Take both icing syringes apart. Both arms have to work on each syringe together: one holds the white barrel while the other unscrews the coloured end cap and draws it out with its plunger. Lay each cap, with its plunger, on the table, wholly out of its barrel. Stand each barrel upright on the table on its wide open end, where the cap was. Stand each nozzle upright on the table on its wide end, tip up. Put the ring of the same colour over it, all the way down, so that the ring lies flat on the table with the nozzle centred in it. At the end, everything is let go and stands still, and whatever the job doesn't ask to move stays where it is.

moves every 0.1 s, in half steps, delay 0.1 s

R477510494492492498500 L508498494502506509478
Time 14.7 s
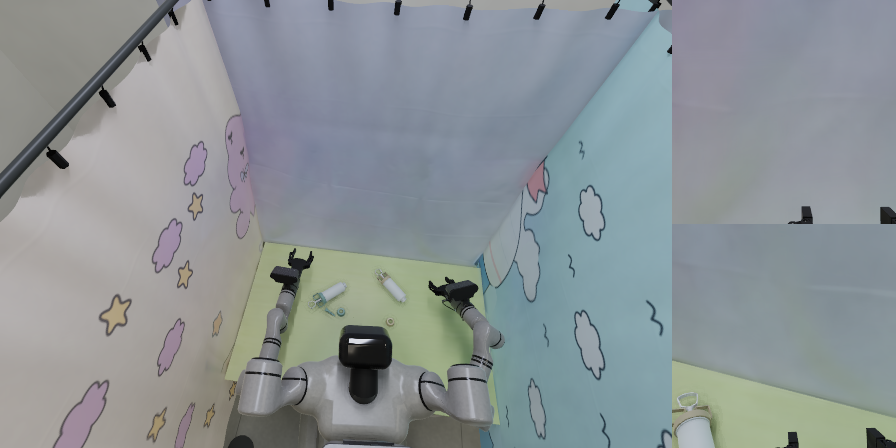C557 R590795374482559578597500522063e580754263 L454791407518525595598501481062e433755276

R452520485484484498500 L513496489505514518478
R419530477476470497500 L520492481510524530486
R402540471470460496500e554482538 L528492473513528537500
R402542473468456495500e558476553 L535492470515530537500
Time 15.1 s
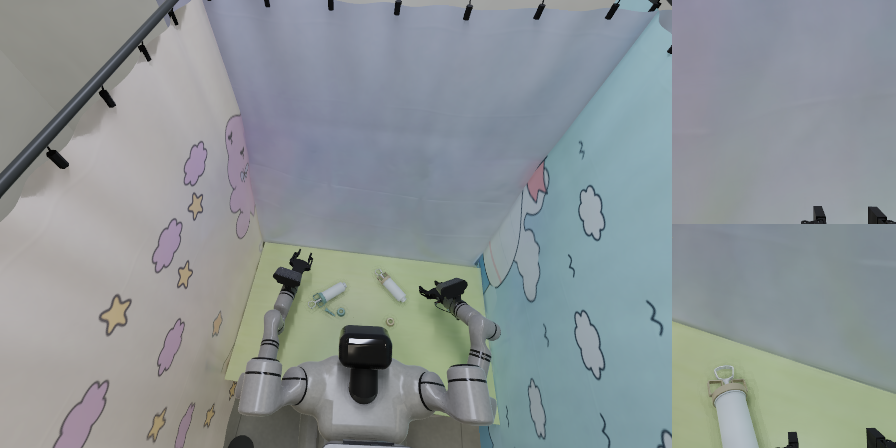C557 R577801370472570566593503537063e583753267 L458790404526524594593520469041e433755275

R417540477470458496500 L530492473517530536500
R437526489480470498500 L522494479512522524500e483496495
R454516493485478500500 L517496484508514515500e476494497
R480508497492488500500 L521492477520524533500
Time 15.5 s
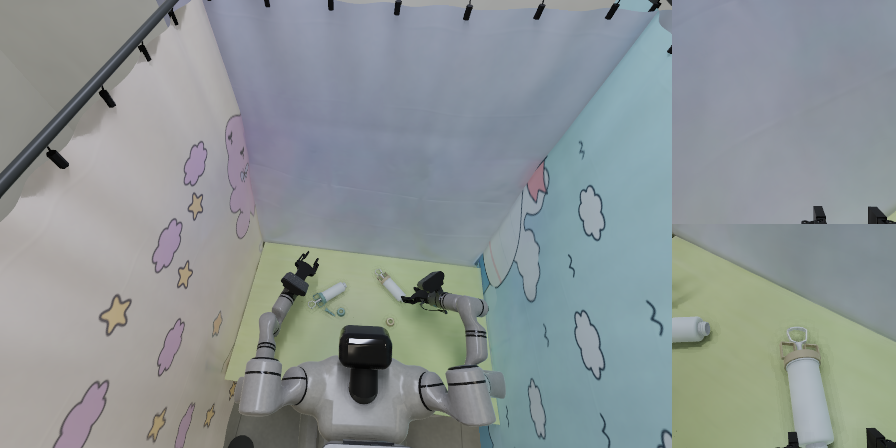C557 R561808366459581542581511558063e590749278 L465788399539521590578544456041e432755273

R493500502 L539488463532540550500
L552484454539546554500
L553482452545546554500
L554482455552546552500
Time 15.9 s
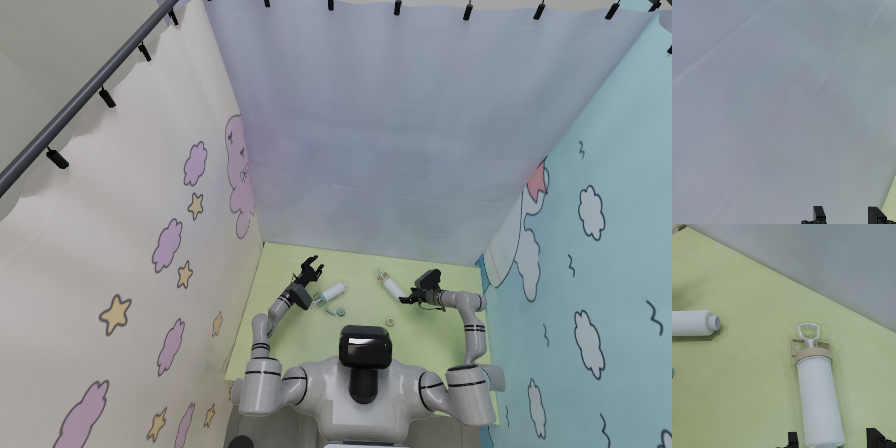C557 R559809366457582539579512560063e591748281 L473785391556517581542579455041e430754273

L556480455555544549500e477492525
L558476456559542543500e477490529
L552476456561542542500
L552476456564540539500
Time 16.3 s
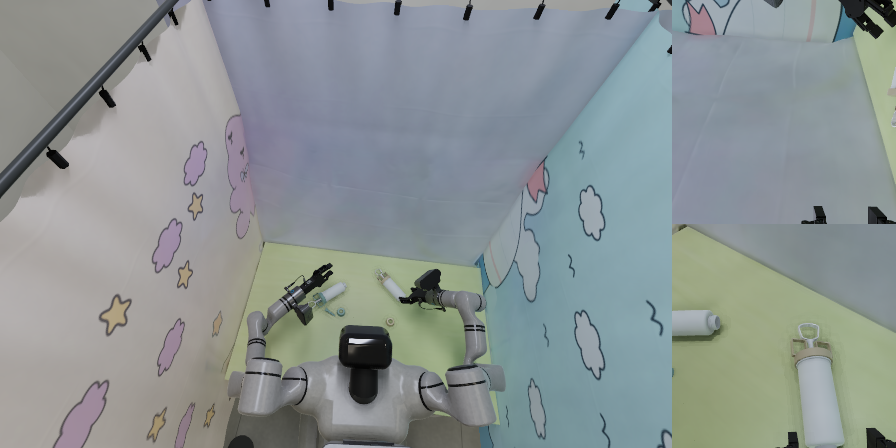C557 R559809366457582539579512561063e591748281 L485781381575510565497599489041e428753278

Re509496498 L554476455569540536500
Re509496496 L551480458565536528500
L548480463560532523500
L534484474544522514500
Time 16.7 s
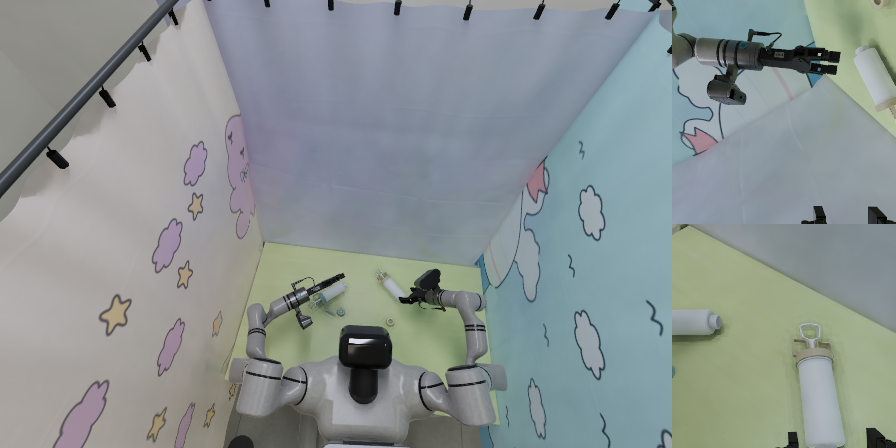C557 R559809366457582539578512561063e591747281 L496777372589503545476588541041e427752286

L521490483529514508500
L508496492513506504500
L502498499
hold
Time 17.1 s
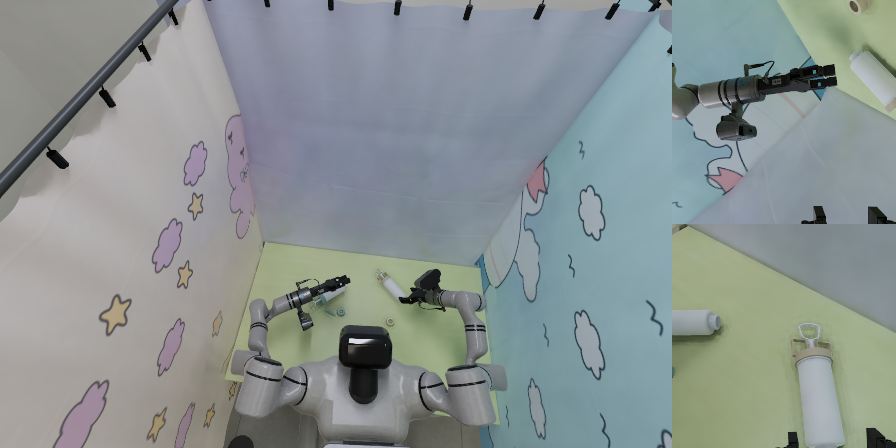C557 R559809366457582539579512561063e591747281 L500775369593500538476578558041e428751291

hold
hold
R492514508
R483530516
R471540521500496500500
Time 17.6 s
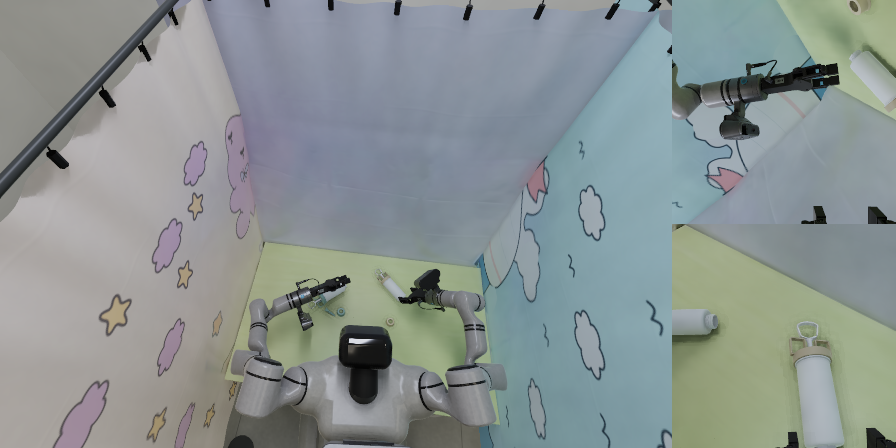C557 R559811367458582539579512560063e591748282 L500775369593500538476578558041e428751291

R468544526
R471538523
R476530518
R484522514
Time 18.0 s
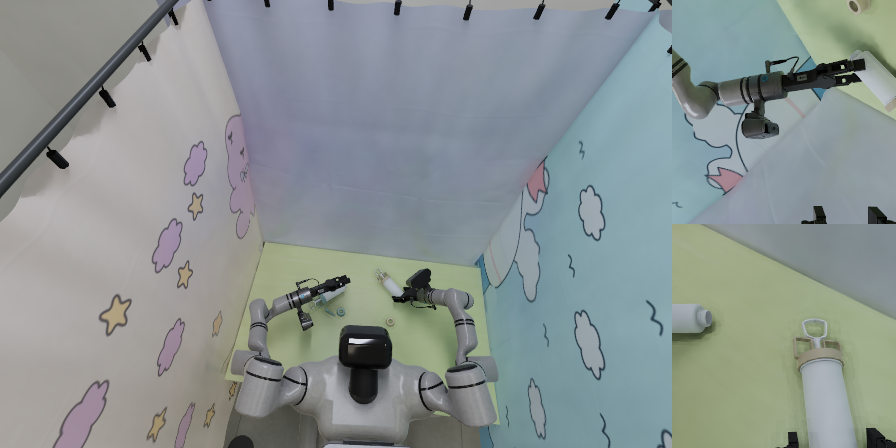C557 R554820371457582538578513561063e587748286 L499775369593500538476578558041e428751291

R487516511
R492508506e507496504
R496502501e510496501
R503496503
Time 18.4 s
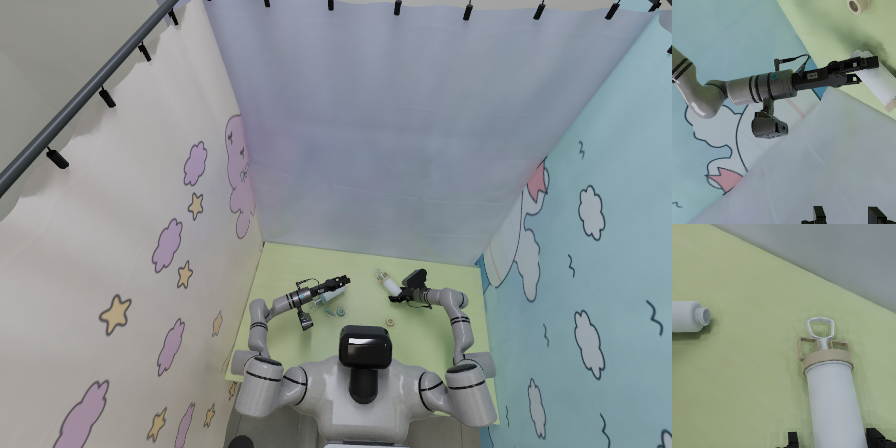C557 R551823372457582538578513562063e586748288 L499775369593500538476578558041e428751291

hold
hold
hold
R498500501502500501466
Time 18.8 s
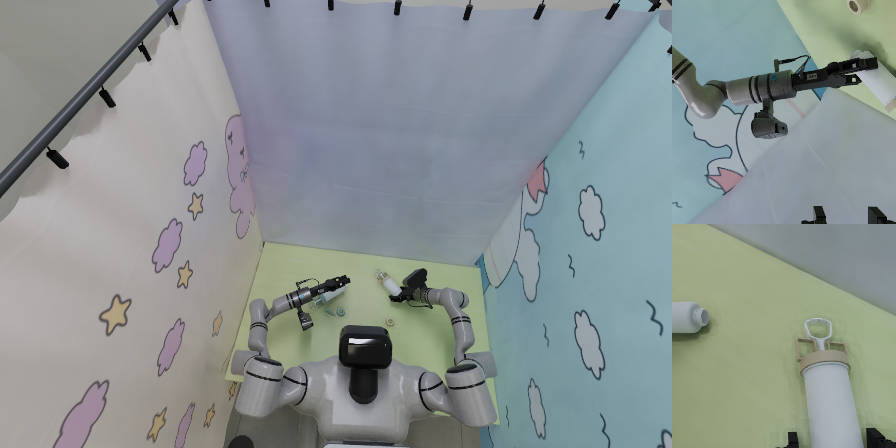C557 R552823373457582538578512562063e586748288 L499775369593500538476578558041e428751291

R498500499502500501466
R498500499500500500479
R498500499500500500488
R499500502500500500488
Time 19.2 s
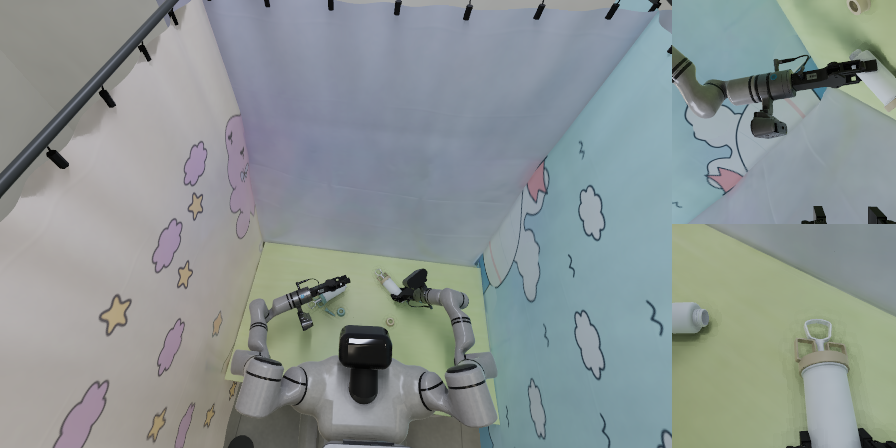C557 R552823373457582539578512561042e587748288 L499775369593500538476578558041e428751291

R500500500500500500488
R500476500
R500454500
R498426506516476496490
R495408509529454492490
